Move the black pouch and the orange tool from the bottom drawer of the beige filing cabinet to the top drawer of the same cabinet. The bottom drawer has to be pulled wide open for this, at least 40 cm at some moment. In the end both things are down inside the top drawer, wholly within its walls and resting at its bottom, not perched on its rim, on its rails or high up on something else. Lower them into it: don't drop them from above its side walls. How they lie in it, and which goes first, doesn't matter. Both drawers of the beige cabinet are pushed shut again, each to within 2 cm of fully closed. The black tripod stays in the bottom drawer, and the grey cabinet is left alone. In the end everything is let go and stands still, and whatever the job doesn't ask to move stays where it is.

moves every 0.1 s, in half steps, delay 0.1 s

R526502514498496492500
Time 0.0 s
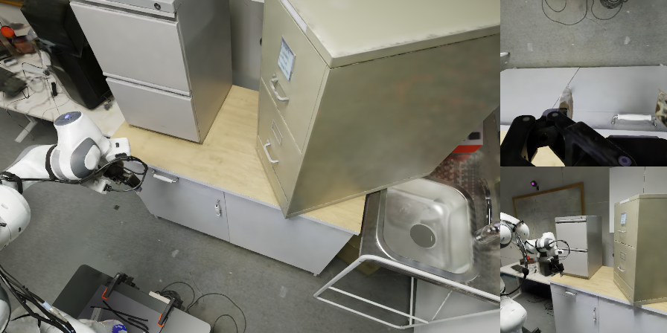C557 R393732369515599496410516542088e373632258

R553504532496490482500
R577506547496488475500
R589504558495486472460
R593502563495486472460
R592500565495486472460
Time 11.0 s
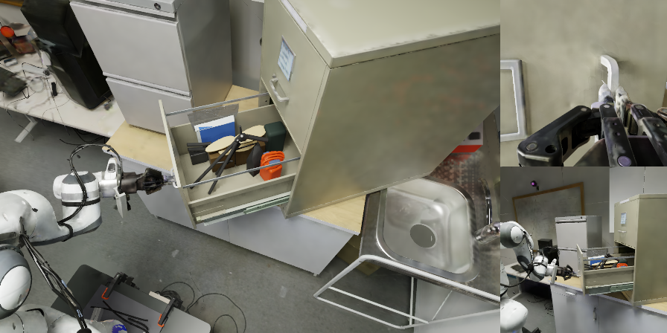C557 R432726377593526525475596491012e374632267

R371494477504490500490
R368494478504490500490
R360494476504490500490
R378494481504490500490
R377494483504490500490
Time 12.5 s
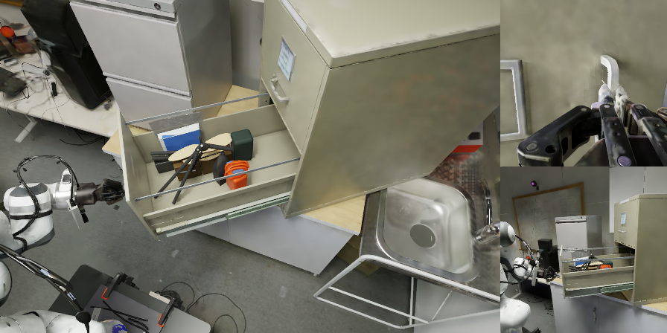C557 R403726367593526526475597492012e368632262

R467494514502492501490
R473494515502492501490
R477494517502492501490
R477494517502492501490
R477494517502492501490
R477494517502492501490
R477494517502492501490
R477494517502492501490
R477494517502492501490
R477494517502492501490
R477494517502492501490
R477494517502492501490
R477494517502492501490
R477494517502492501490
R477494517502492501490
R477494517502492501490
R477494517502492501533
R477494517502492501533
R479494513502492501531
R496494495501500498522
R509498487499502497512
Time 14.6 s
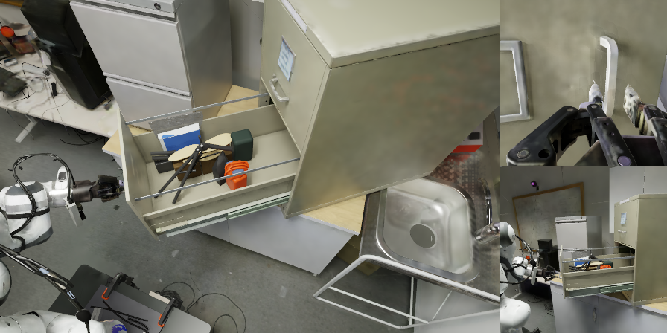C557 R398725371591527531474596492042e368632262

R515500485
R515500485
R515500485
R514498487
R510496490
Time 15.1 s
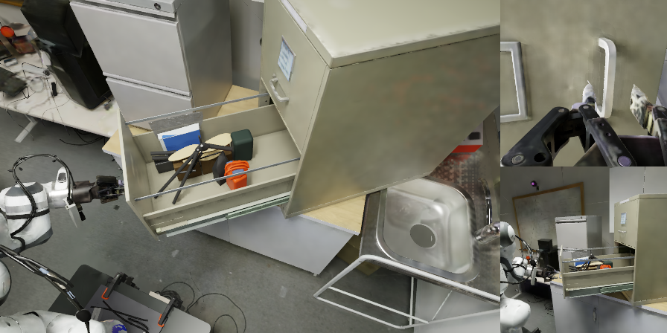C557 R399726370591527530474596491045e368632262

R506494494
R504494497
R501494498
R474488490
R444482481
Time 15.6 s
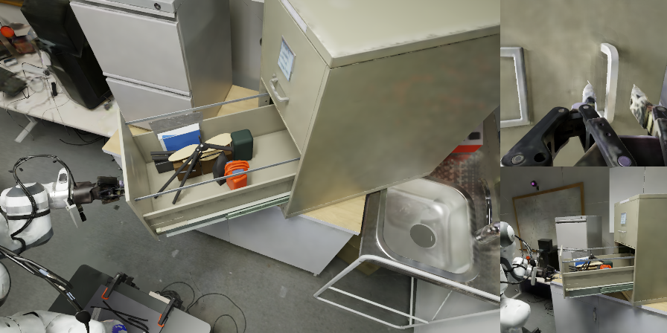C557 R400725369592526530475596492045e368632261

R420478472
R420480474
R428442481506506510500
R441404483509514521500
R459366491515520531540
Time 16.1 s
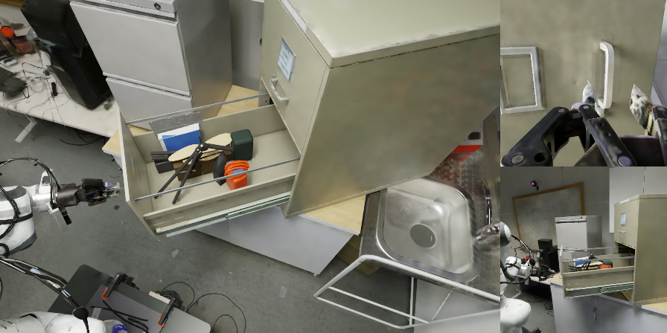C557 R389718365592527529473596496045e367632255

R472342496519524536540
R488336498520526538540
R500340500520528538531
R509348505519530540522
R515354510519532540512
